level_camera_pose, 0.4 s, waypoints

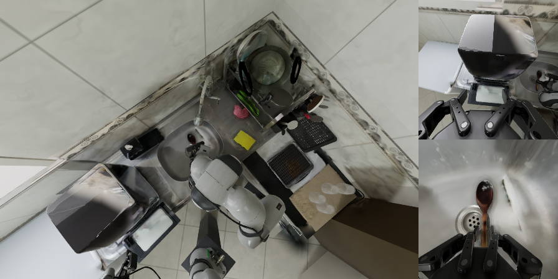R -79 1282 125, -16 93 34, 91 1 42, 36. L -346 772 -354, -40 86 31, 65 3 76, 90. Camera 1315, 0 99 16, 100 0 0
R480820281484593534591501542036 L413693161460586531565503576090

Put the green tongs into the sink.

R481809281484593533590501543035
